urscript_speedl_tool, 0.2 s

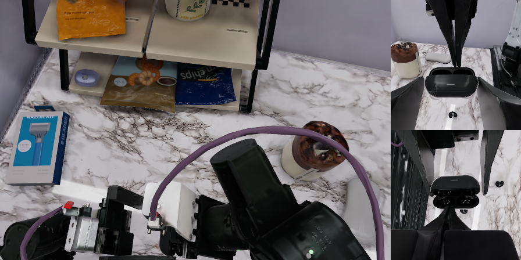R -10 529 42, -72 70 1, 9 8 99, 0. L -43 548 47, 96 -27 -5, -5 0 -100, 69. Camera 777, 0 92 39, 100 0 0

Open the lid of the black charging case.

speedl(in_tool([-0.082, 0.003, -0.048, 0.02, 0.04, -0.03]), a=5) # right
rq_move(255) # right
speedl(in_tool([0.029, -0.105, -0.059, 0.37, 0.01, 0.07]), a=5) # left
rq_move(185) # left
